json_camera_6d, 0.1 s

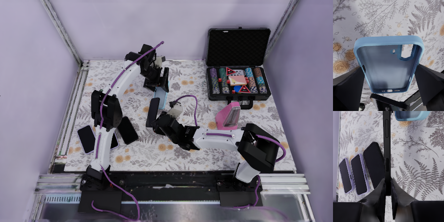R -57 56 935, -45 -41 79, 77 26 58, 8. L -28 -110 1015, 51 28 81, 83 7 -55, 75. Camera 965, -1 -50 -87
{"right": {"position": [-0.057, 0.056, 0.935], "rotation": [0.445, -0.874, -0.194, 0.772, 0.265, 0.578], "gripper": 0.008}, "left": {"position": [-0.028, -0.110, 1.015], "rotation": [0.207, -0.957, 0.201, 0.834, 0.066, -0.547], "gripper": 0.075}}

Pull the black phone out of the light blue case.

{"right": {"position": [-0.043, 0.050, 0.922], "rotation": [0.480, -0.855, -0.196, 0.737, 0.272, 0.619], "gripper": 0.000}, "left": {"position": [-0.048, -0.114, 1.031], "rotation": [0.203, -0.961, 0.189, 0.832, 0.067, -0.550], "gripper": 0.034}}
